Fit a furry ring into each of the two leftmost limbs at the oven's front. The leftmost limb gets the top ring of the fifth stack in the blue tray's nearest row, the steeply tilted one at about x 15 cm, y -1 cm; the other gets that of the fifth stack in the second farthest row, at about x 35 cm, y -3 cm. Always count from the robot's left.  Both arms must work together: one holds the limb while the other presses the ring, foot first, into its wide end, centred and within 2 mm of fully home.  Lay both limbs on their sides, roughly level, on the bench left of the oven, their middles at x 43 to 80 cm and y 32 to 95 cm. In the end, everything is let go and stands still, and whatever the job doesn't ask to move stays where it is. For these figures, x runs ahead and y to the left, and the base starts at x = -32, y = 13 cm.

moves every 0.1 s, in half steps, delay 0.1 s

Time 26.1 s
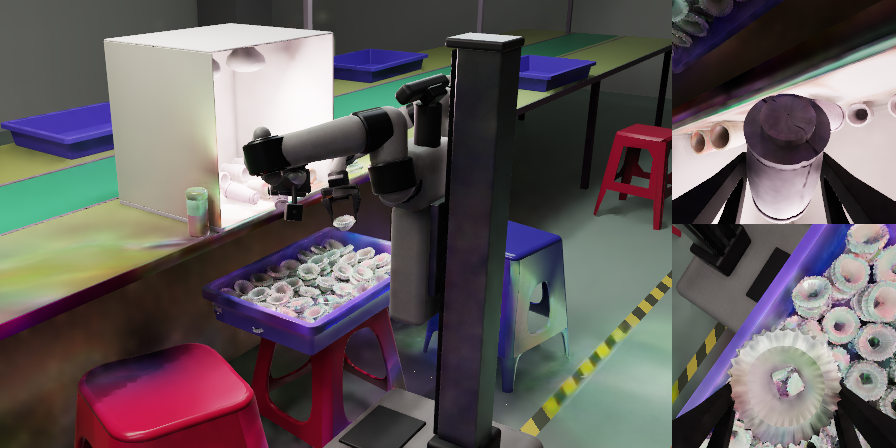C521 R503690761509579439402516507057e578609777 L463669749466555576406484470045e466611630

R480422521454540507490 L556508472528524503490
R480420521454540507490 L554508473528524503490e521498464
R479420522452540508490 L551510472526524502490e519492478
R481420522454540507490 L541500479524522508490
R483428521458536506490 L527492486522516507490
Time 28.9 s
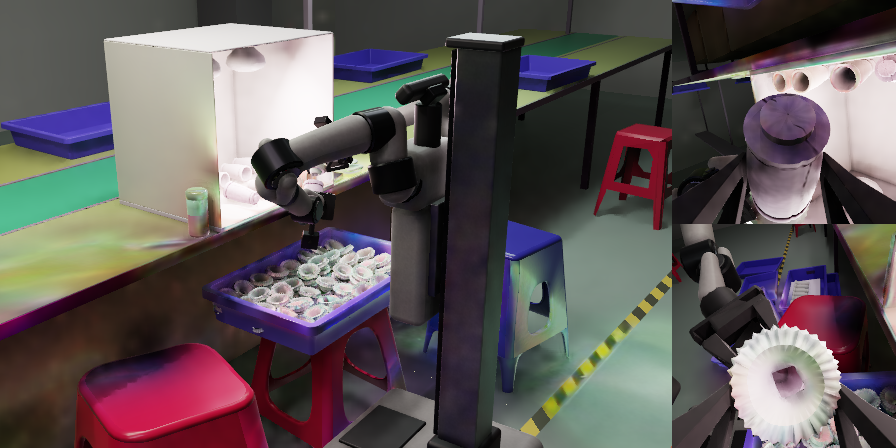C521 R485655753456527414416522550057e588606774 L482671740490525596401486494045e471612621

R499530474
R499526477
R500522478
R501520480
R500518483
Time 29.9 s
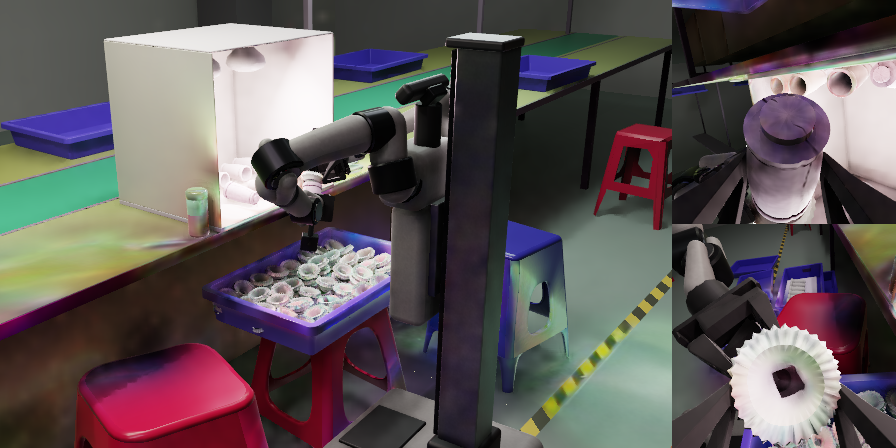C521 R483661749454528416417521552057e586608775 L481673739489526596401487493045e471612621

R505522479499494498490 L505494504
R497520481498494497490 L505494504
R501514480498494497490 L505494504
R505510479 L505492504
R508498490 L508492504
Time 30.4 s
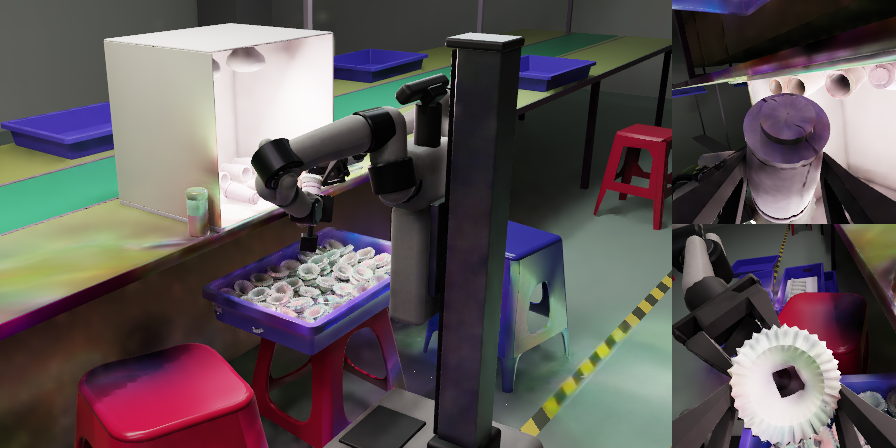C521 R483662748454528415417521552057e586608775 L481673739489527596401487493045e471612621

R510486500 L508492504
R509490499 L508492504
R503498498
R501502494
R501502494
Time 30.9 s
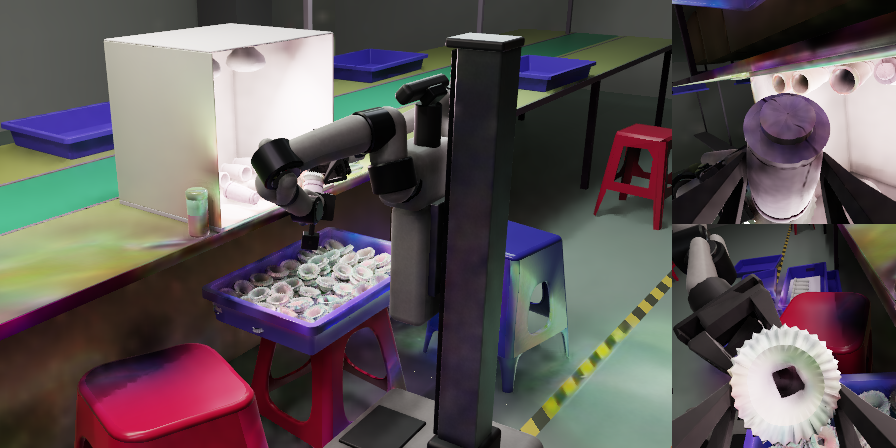C521 R484661749456528415417522551057e586608775 L482672740490525596401487493045e471612621

R502502496
R502502496
R501502494
R501502494
R499502496
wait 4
R501500497501500502521
R501500497501500502521
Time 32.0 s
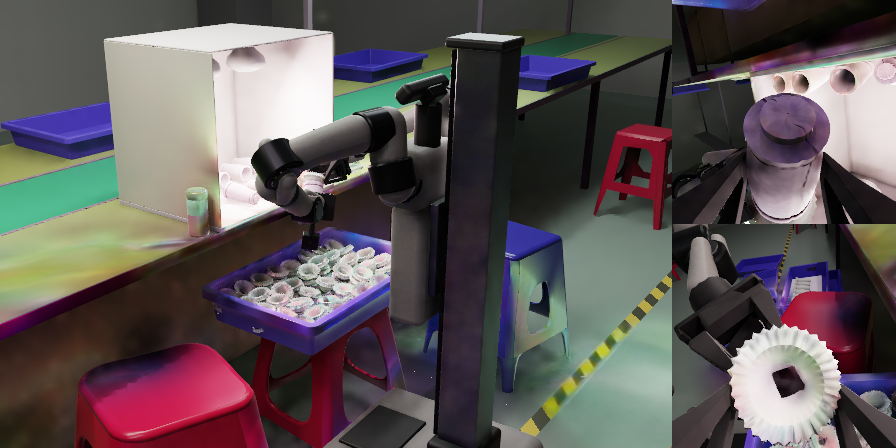C521 R484661749456528414416522550058e586608775 L482672740490526596401487494045e471611622

R501500497498500501519
L493506497e502476518
R504500509 L489508495e505468521
R507498517 L488504496
R517492536503500501500 L479498480496490498490
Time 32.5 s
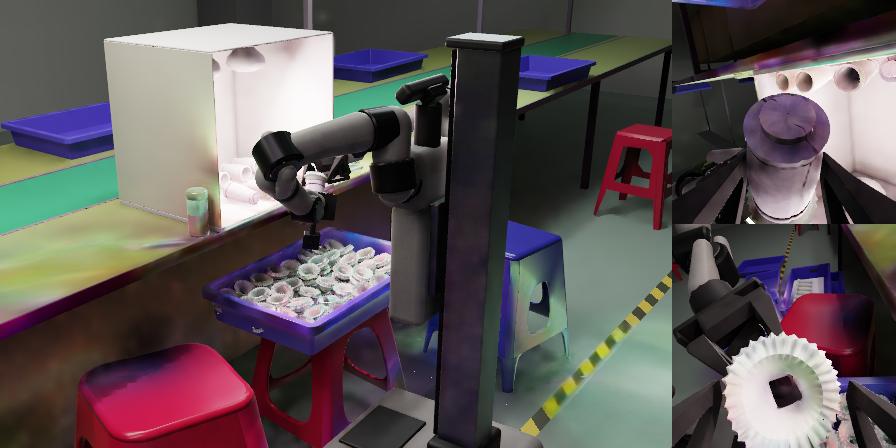C521 R485661747458527413415522548077e586608775 L483671740491524597401486495045e473607622

R527488561 L470500460492484491490
R524500561513494505500 L443494427485472486490e558446451
R516510542521488510500 L425492404482464484490e582440432
R514532527531478513500 L412478393483458482490
R512546521537468516500 L409476388482456481490
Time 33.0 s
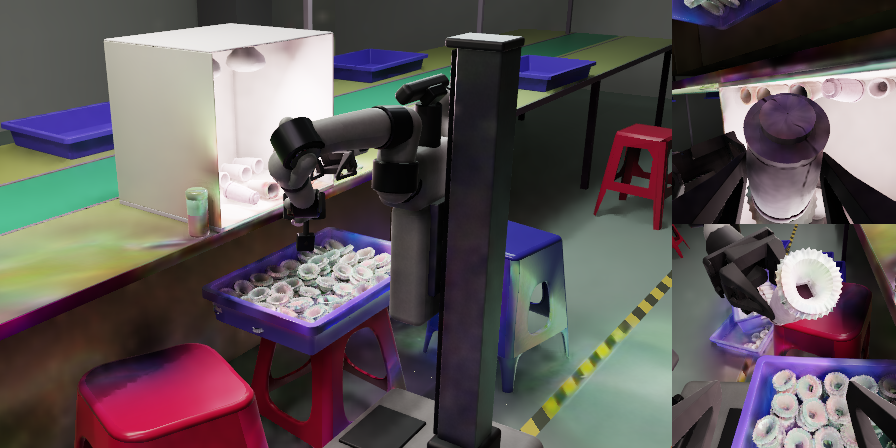C521 R490663758464537414410510542077e587608775 L470668723473537589404497472045e486599611

R512552521541466518500 L409484381481454479490
R512550521542466520500 L411482379481454479490
R513552523544464518500 L402482392481454476490
R511552527545464520500 L393482403483452478490
R509552523545466520500 L379496425480452477490
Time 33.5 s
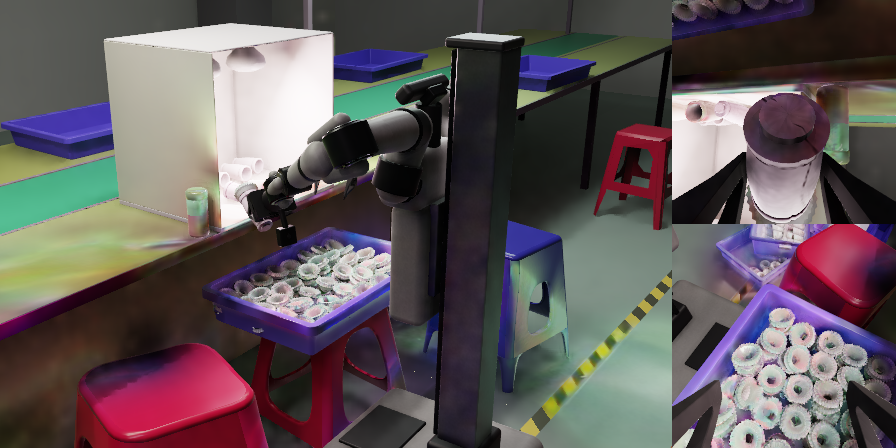C521 R494677762484565426402484508077e581611777 L446664696452559565423506437045e503595599

R507552524542468520500 L371504445479452476490
R502550525542464520500 L367512482480456477490
R499550527542464520500 L374528503482460476490
R495552525539462519500 L376534521482466476490
R492552524538460518500 L375534526483466478490
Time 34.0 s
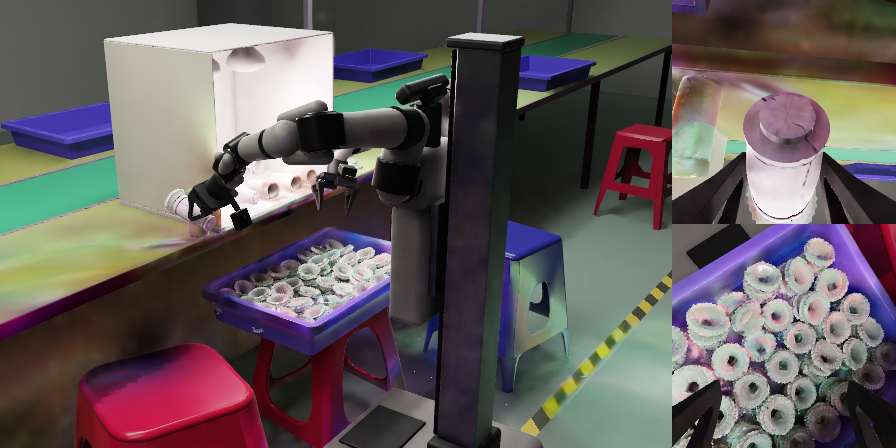C521 R496691768492588453410473466077e576614779 L410663690445577532454505411045e488594612

R486554522537458516500 L379540536484468480490
R483554521534456515500e478538510 L384546539484472480490
R478556517533454514500e473544511 L400562548490482485490
R477560513531454510500 L415576557494492492490
R475560512531452510500 L451580545496500493490
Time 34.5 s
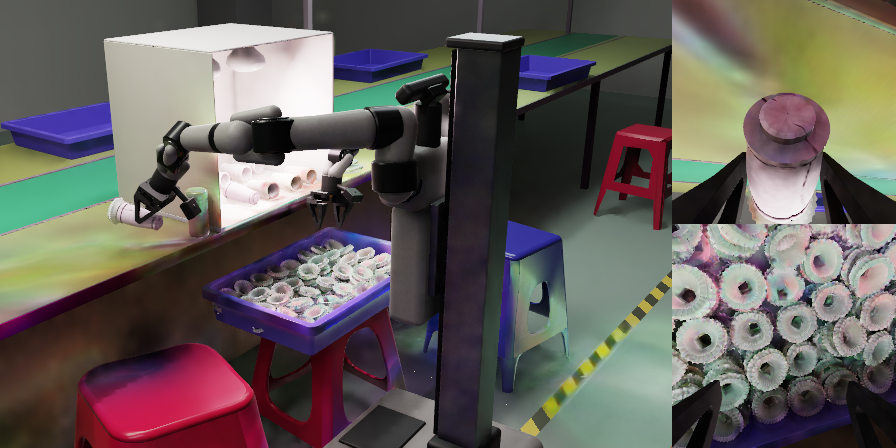C521 R492706775495598483435484426077e570622781 L379671699448584513475500403045e467603636

R468556514532452512500 L476574533498502494490
R470556513531450510500 L494552516
R472560512530450509500 L498536501
R470560513530452509500 L501520497
R471560510530452509500 L499506498
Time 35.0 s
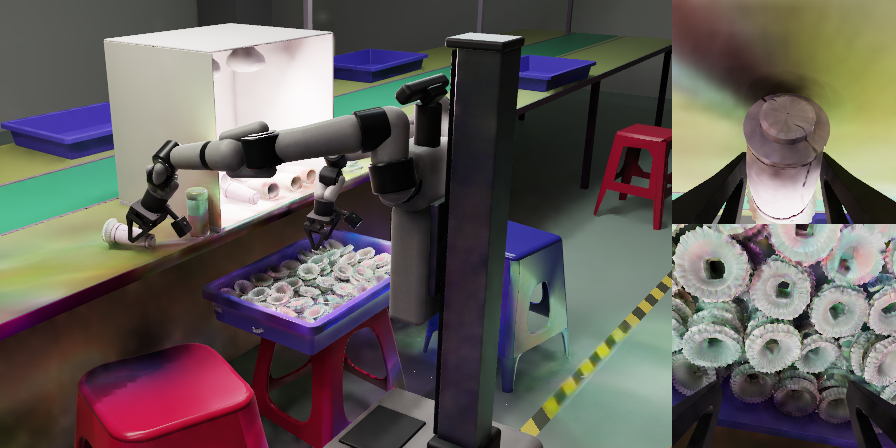C521 R485720782487598512475508403077e564633781 L376683704451586513474500403045e462612647

R476552507527458508500
R478546507522464507500
R486532505515476504500
R494524499509484503500
R499514496503492501500
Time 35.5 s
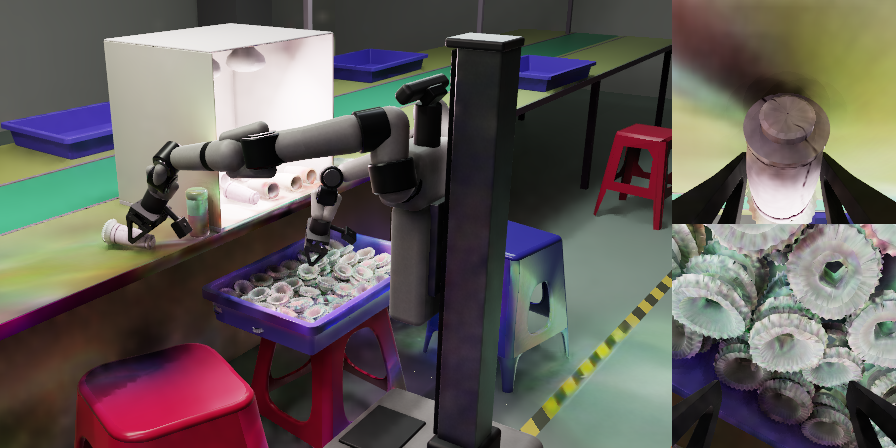C521 R480730785477594526502527404077e561642780 L376683704451586513474500403045e462612647

R501506497
hold
hold
hold
hold
L499502498500500500518
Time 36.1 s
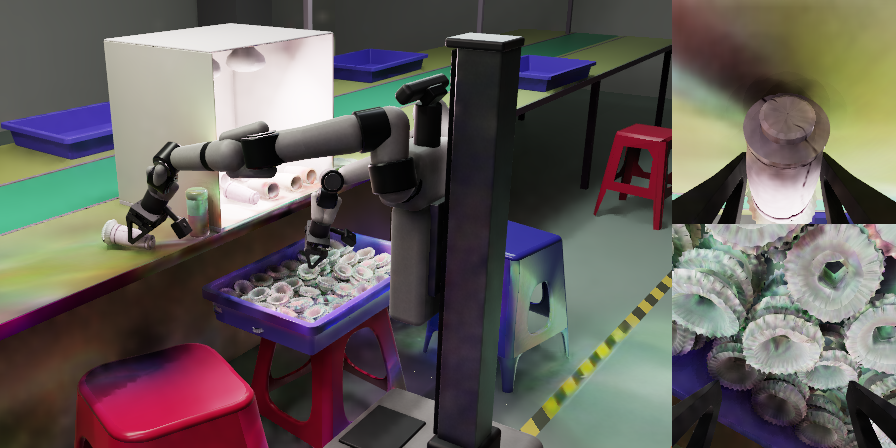C521 R480730784476594525503527404077e561643780 L376683704450586513474500403045e462612647

L499500498500500500518
L499500498500500500516
L501498502
L506492501
L509484499
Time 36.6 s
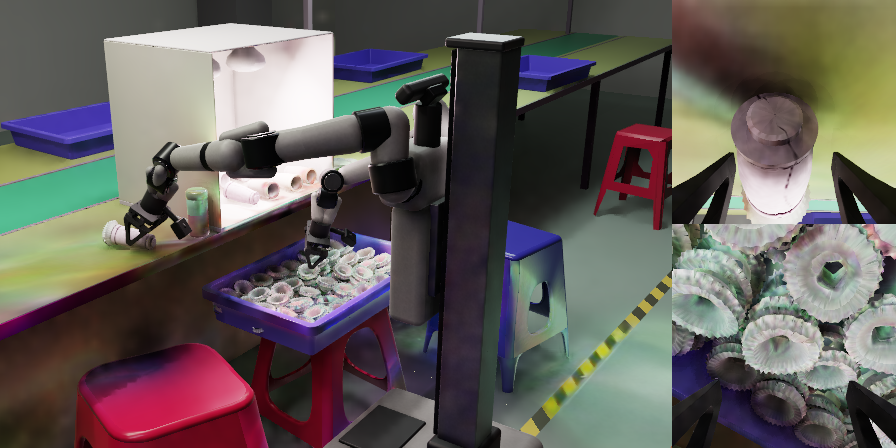C521 R480730784476594525503527404077e561643780 L376684704451586513474500403061e463610645

L524458493
L533432485
L557414471
L580410458
L597422447
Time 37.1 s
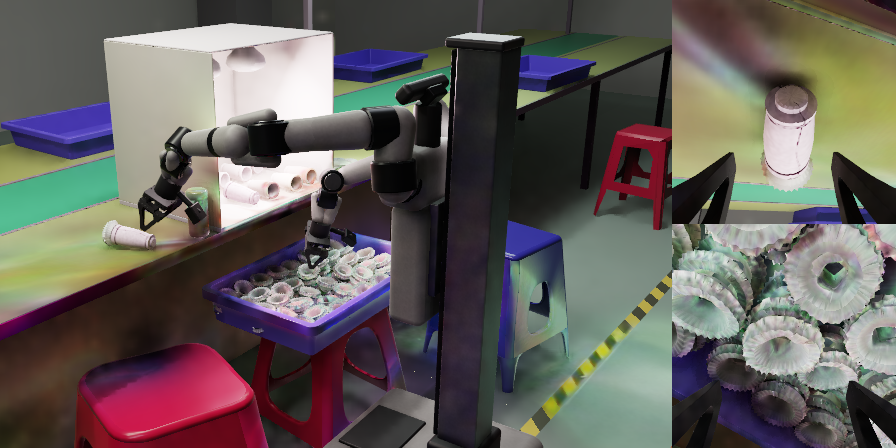C521 R480730784476594525503527404077e561643780 L391671701452587514472501404061e470601634

L598426441
L607436459
L611440475499500503500
L611452521499506503500
L605466555501510502500
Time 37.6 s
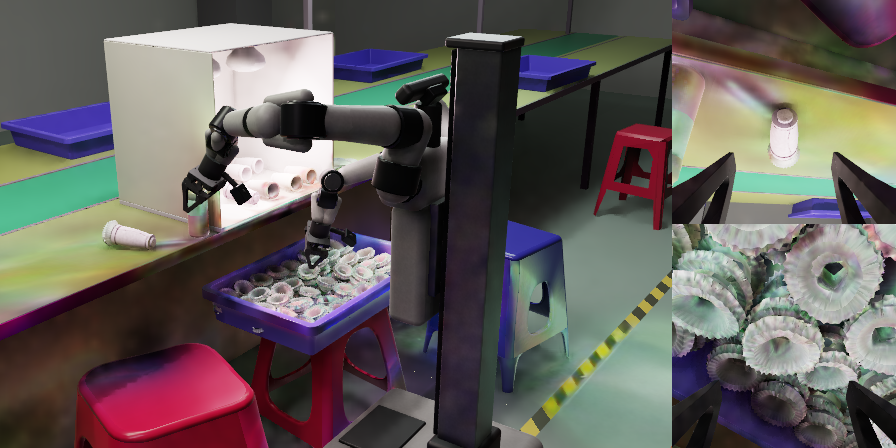C521 R480730784476594525503527404077e561643780 L419657695452586515471500404061e484589619

L592484585501514502500
L583496601498514501500
L579502611497516499500
L581500617498518501500
L570502619498516501500e455510576
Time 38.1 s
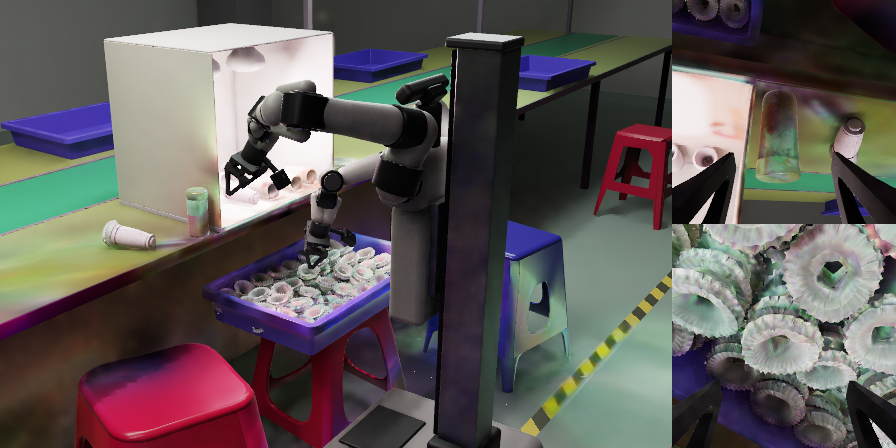C521 R479730784476594525503527404077e561643780 L440655720453586521460501408061e482587627

L567508621497516499500e451518588
L543520625498516497500
L521526628498514497500
L493524630498512497500
L485528628496514498500
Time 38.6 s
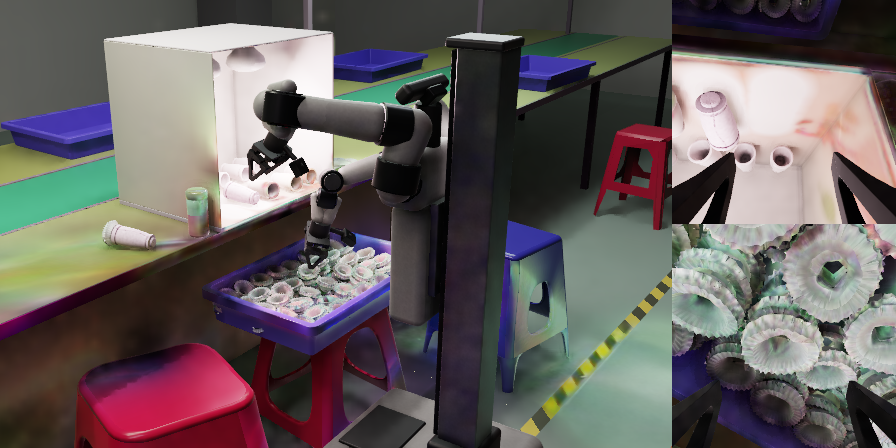C521 R480730784476594525503527404077e561643780 L447656753457586527450502414061e473593651

L477528612496512501500
L481528597496512501500
L491520569497510499500
L499514544498506497500
L505508521
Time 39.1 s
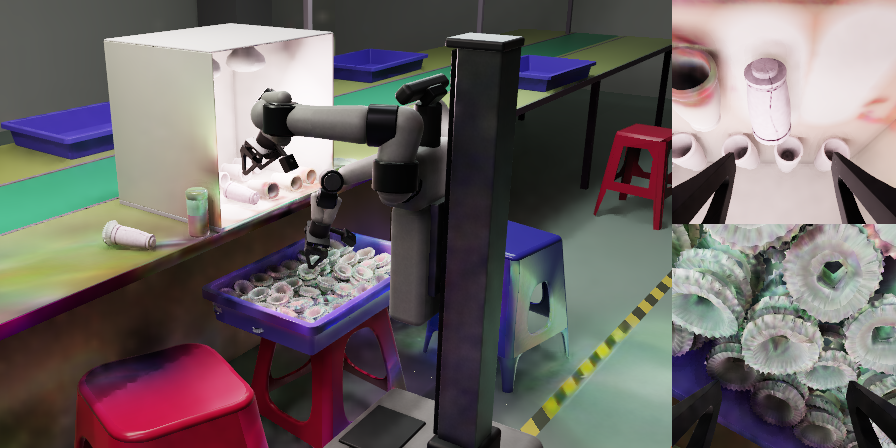C521 R480730784476594525503527404077e561643780 L441661774458587528444500417061e471601672

L502504506
L504504499
L503504498
L503502498
hold
hold
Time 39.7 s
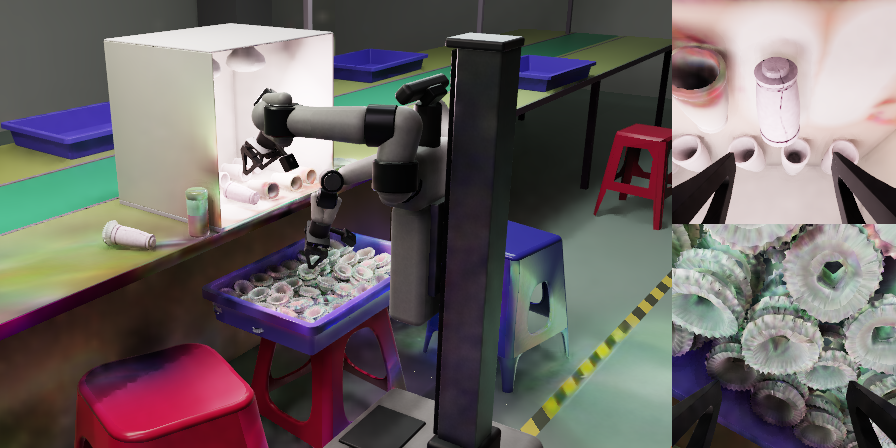C521 R480730784476594525503527404077e561643780 L441661775459587528444500417061e471603675

hold
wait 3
R498510504 L494512506
R496520508498502501500 L490524509
R492536510 L481556522502496499500
R488546511 L474576532
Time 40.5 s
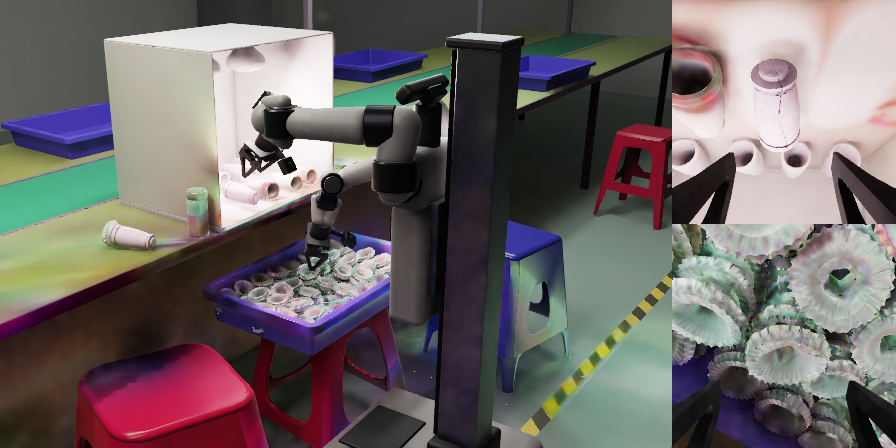C521 R480734786477594525502527404077e560644780 L438665777458586528444500417061e471606677

R486540507 L474578530
R488532501e476502492 L480568523
R486520497e478490496 L486544519
R492514498 L493532514
R483498500498500504460 L498516508500500500460
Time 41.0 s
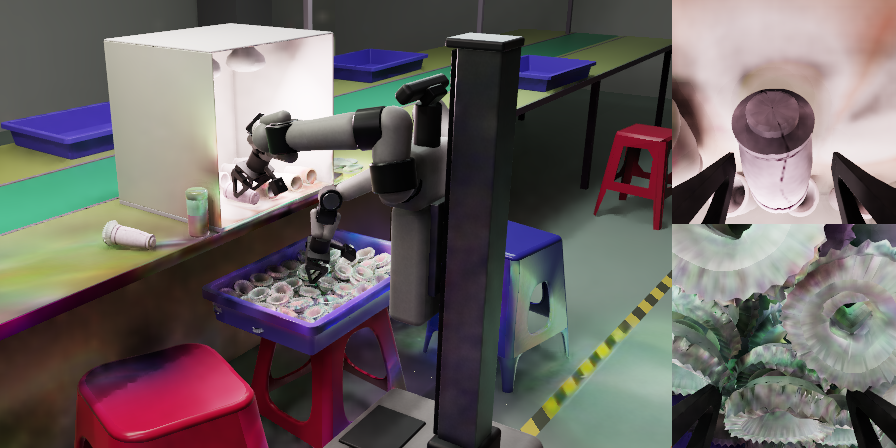C521 R479743788478594525503526403077e556647778 L432680782458586528445500417061e471614685

R491498497499500503460 L501506504500498500460
R494498499501500502460e492486498 L499500503500498500460
R493496497499500503460e492486498 L497500499500498500460
R493494500501500502460 L497500499500498500460
R493496497500500500460 L498500501500500500460
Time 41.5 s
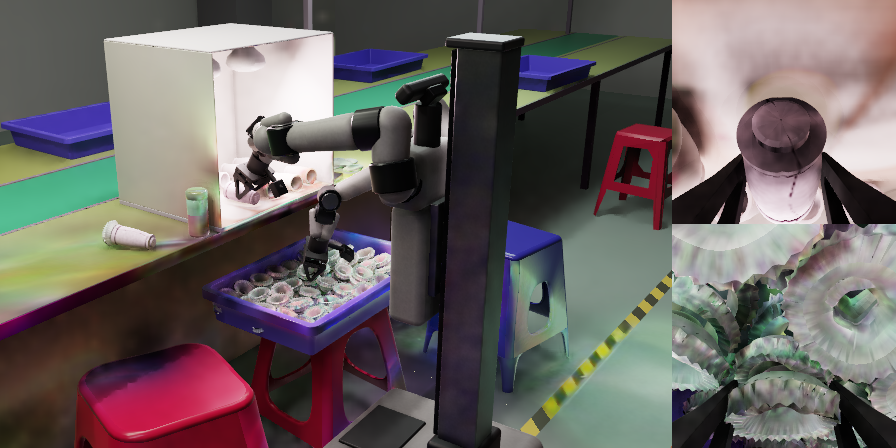C521 R478744788477594524502525403055e555646778 L433681783458586528445500417046e472615686

R494498499
R496498498
R496498498
hold
hold
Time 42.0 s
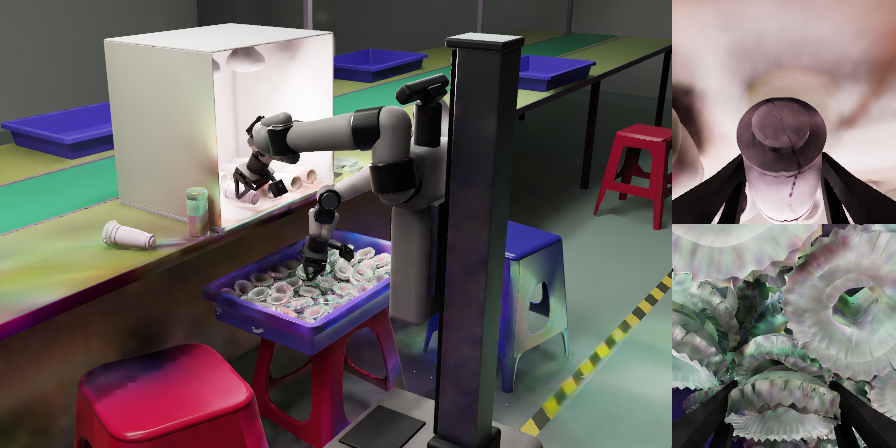C521 R478743788477594524502525403055e555645778 L433681783458587528445500417046e472615686

hold
hold
R496486498 L502486499
R495474496 L505474497
R503444486498500501490 L519452485504502502490
R514422481494502502490 L530430473506506506490
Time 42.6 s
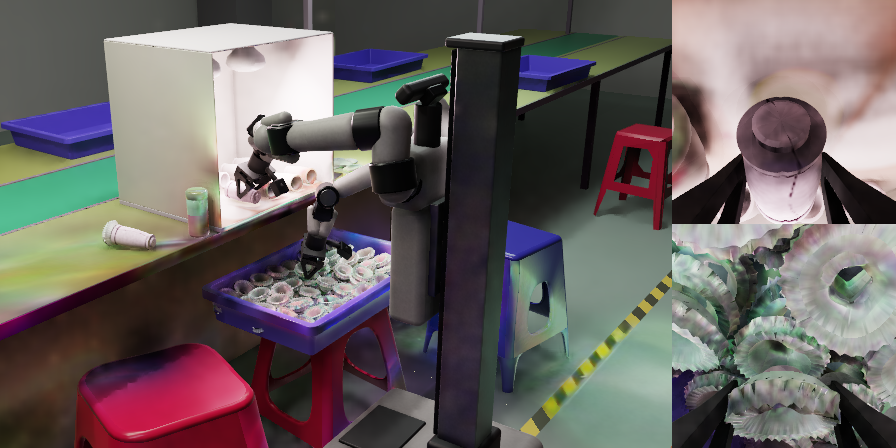C521 R476738784475594522502524403055e557641779 L436678782460587529443501418046e471613681

R545406481488506501490 L548442446513514513490
R570402479486512500490e572408514 L560462425518520517490
R572394475478514500490e577402506 L578480411522530519490
R563388475475516502490 L573476412530534523490
R539378476467520505490 L565482422534538525490
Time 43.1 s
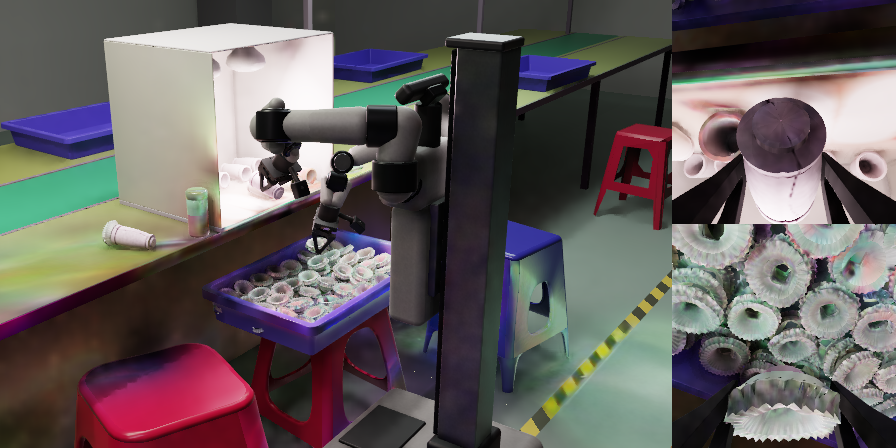C521 R488712775475597507493506400055e569623780 L456670766458574553424504435046e468602658

R523372473458522506490 L558490432534540525490
R507368478457522508490 L552496438531540525490
R502370474454522507490 L553494442533540524490
R496372473454524507490 L555496446533542524490
R497370481454526507490 L557498445533542524490
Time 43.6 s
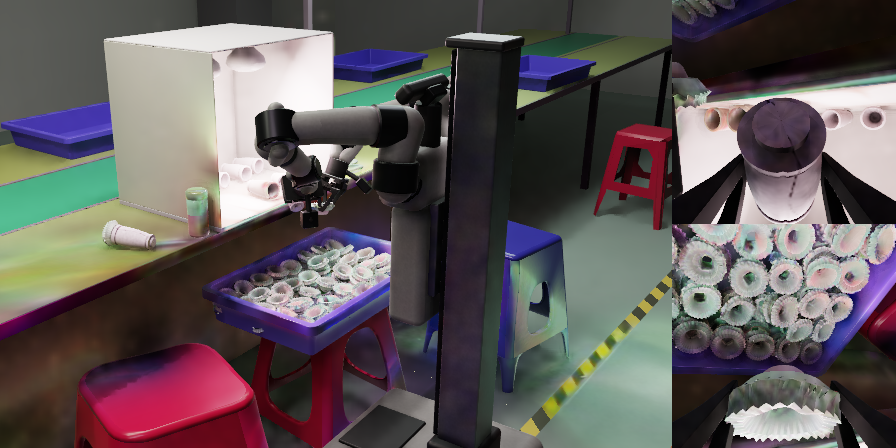C521 R489680765467591474474465410055e580608777 L472671750472545585405497470046e471600637

R498384482458522506490 L550500449531536520490
R497398488466518506490 L547502456526532516490
R500432493476512504490 L531500471517522510490
R504458499487508502490 L514498481511514505490
R508484504494506499490 L507494493507506503490
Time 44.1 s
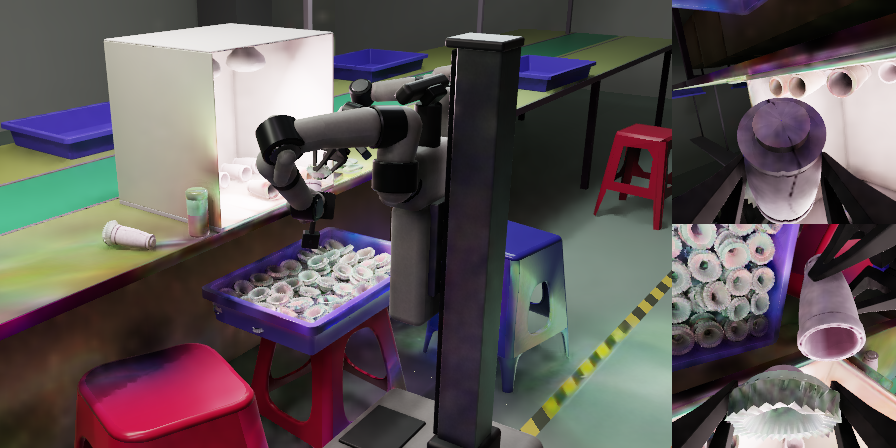C521 R486657760458579455466440428055e583601774 L482671741490525596401486494046e472602629

R509498506 L502498496
R509504506
R509506506
R508504504
R508504504
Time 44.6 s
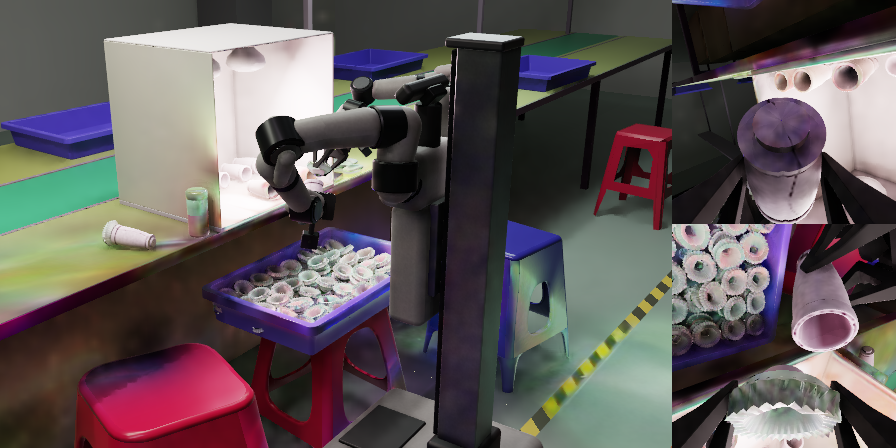C521 R487656761457579455465440428055e584601774 L483671740491525596401485494046e472603629

R507504503
R504502502
hold
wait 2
R497498488
R493494478
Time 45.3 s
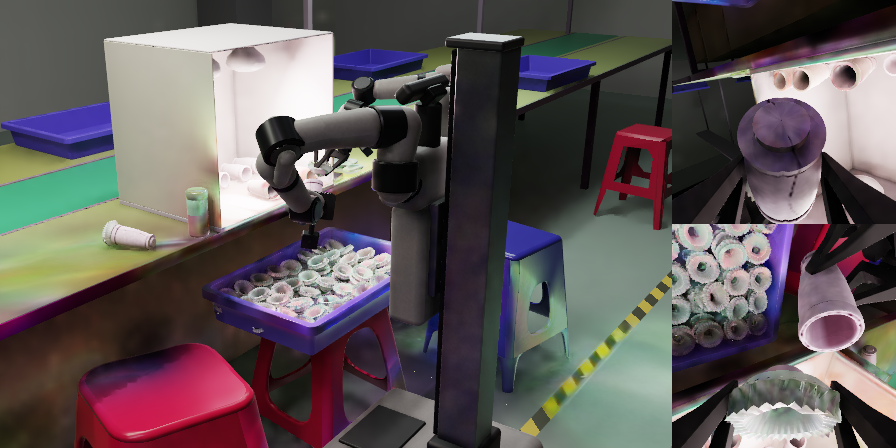C521 R488657761458579455464440429055e584601774 L482671740490524597401486494046e472603629

R484492458498498501490
R477488441
R481504443
R488516457
R494522473
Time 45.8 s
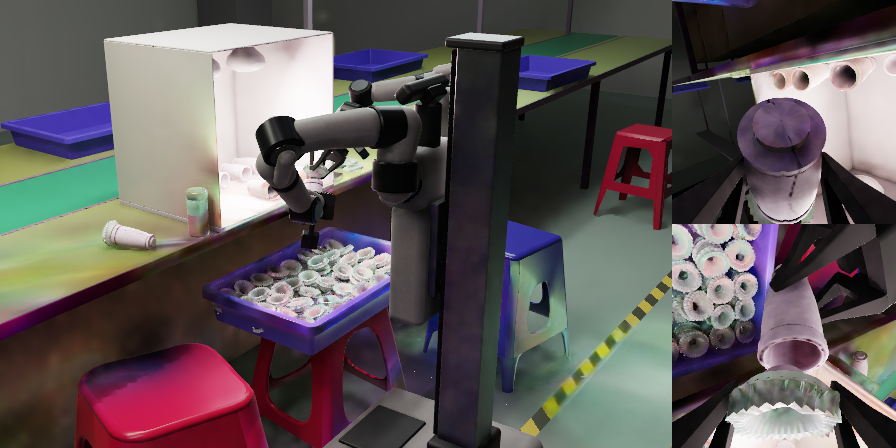C521 R484657751457578454464439430055e584600773 L482671740490524597401486494046e472603629

R496518476
R497514481
R495516482
R495514486
R497514485
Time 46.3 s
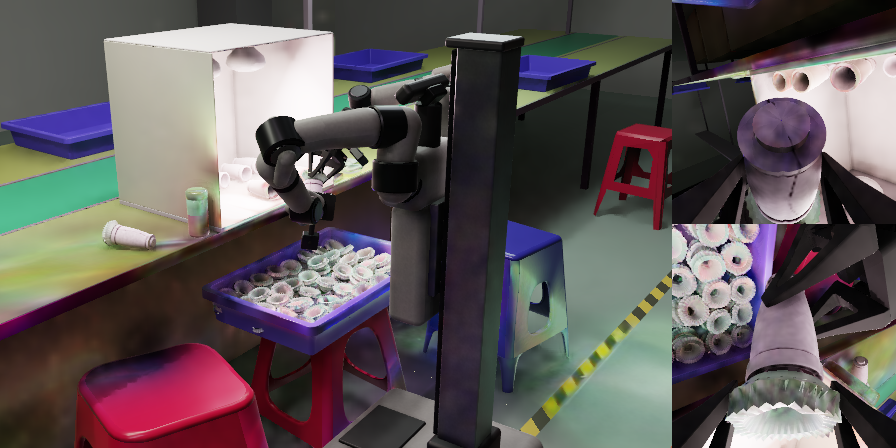C521 R484660748457578455464439429055e584601773 L482672740490525596401486494046e472603629

R497512481 L499496503
R498514472 L499496503
R504518478 L502496503
R509520484 L505494504
R502516489 L505494504
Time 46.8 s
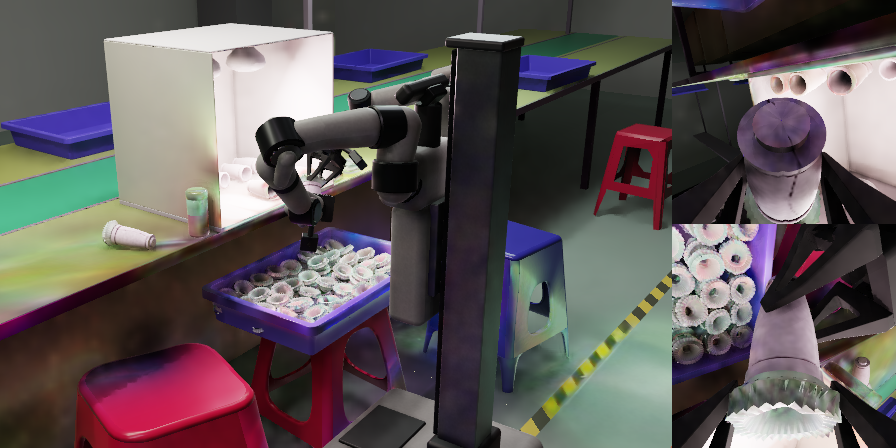C521 R483661747456578456464440429055e584601773 L482673739489526596401486493046e472603629

R494514487 L505494504
R498512487 L503492505
R502510484 L505492504
R504498495 L505492504
R506486506 L505492504
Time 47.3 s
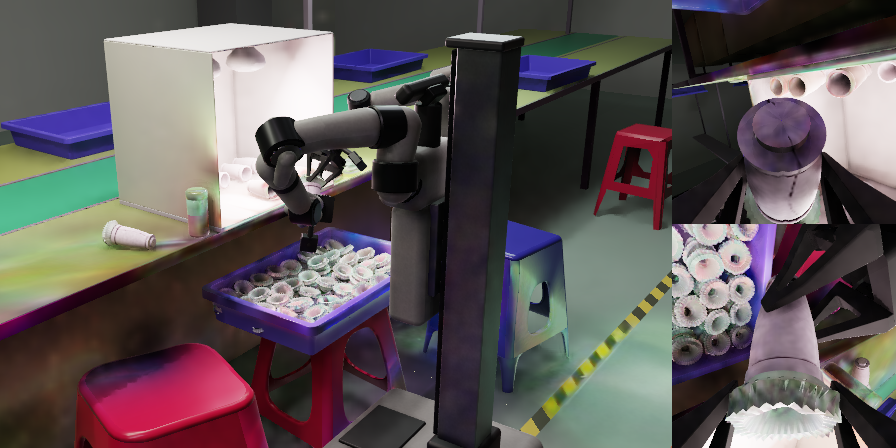C521 R483662747456578456464439429055e583601774 L481673739489526596401486493046e472603629

R503490505 L503492505
L497500499
L498504497
L498504497
L498504497
L498504497
L499504498
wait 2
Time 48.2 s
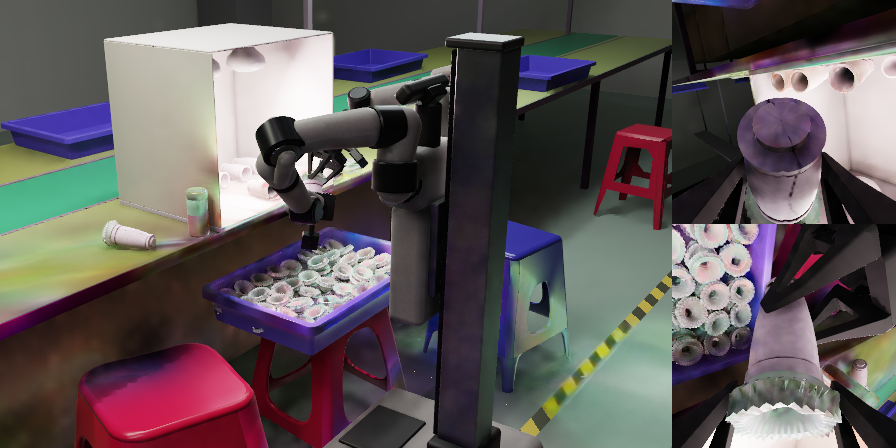C521 R484660747457578455465439429055e583601774 L482672740490525596401486493046e472603629

hold
R500500500500500500523
R501500497500500500523
R499500498500500500520
L497508495
R502494503 L497508495
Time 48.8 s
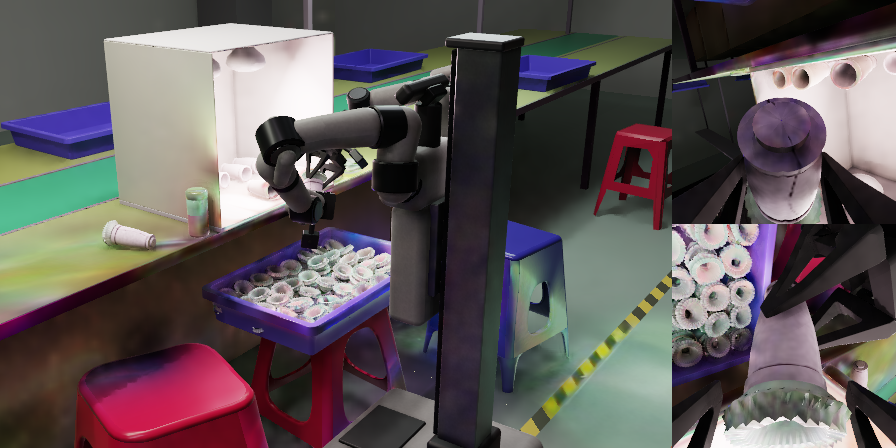C521 R484661747458578454465439429076e584601773 L482671740490524597401486494046e473602628

R503492505 L497506495
R513476515 L487504485495494496490
R523460523 L478500471494490494490e520480479
R527440540 L456496443490478490490e541470450
R529432546 L440486425487470485490
R523448538 L424480406483464482490
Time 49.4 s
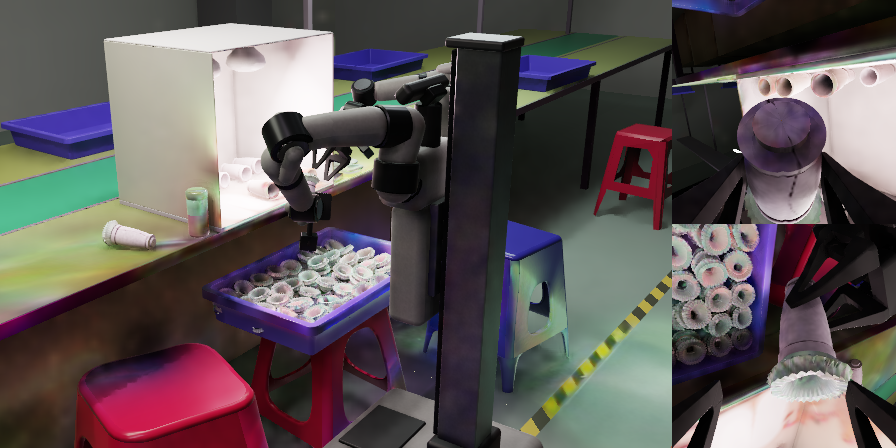C521 R489652751459578453465439429076e586598772 L476670731481531593402493482046e481599620

R515466526 L415480393483460482490
R509482513 L413478390483458482490
R504490509 L414478391482458481490e605506412
R502492506 L414478394484458480490e591514431
R502492506 L411482394485456478490
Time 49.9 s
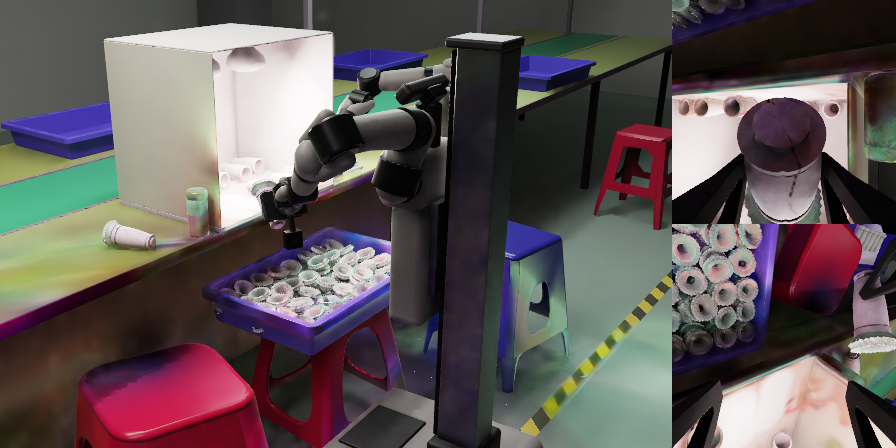C521 R491649754459578454464439429076e589596770 L455664705457550575414503449046e501595601

R502492506 L405498400483458478490
R502492506 L389484415484460484490
R501496504 L382496430483464482490
L381506443483466482490
L379516461483468482490
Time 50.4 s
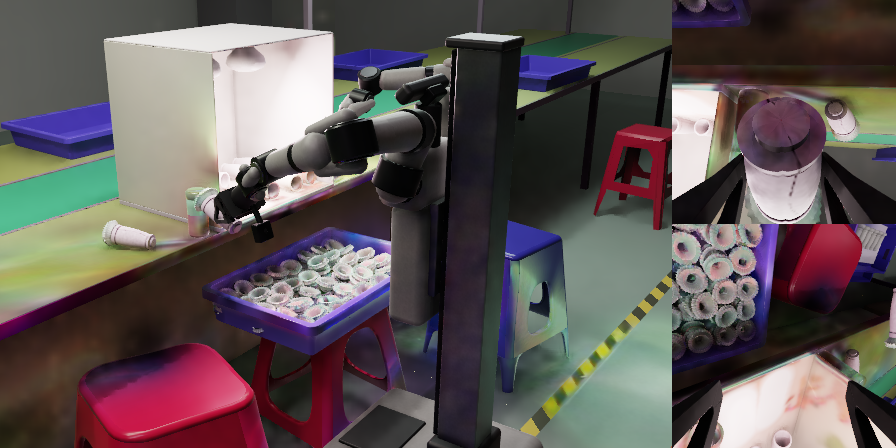C521 R491648754458578454464439429076e589596770 L426662684445567550438507422046e503594600

L382526471485472481490
L378526481486474483490
L378528484486474483490
L380530487486474483490
L381530489486474483490
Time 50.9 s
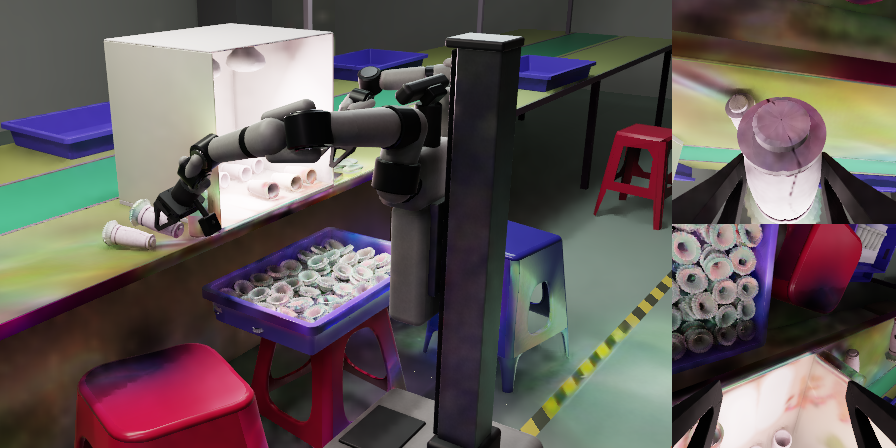C521 R491648754458578454464439429076e589596770 L393665677445579527461504408046e483595617

L384538496486478483490
L386546507489480483490
L408564531492490488490
L427578552497498492490
L461582550500504493490
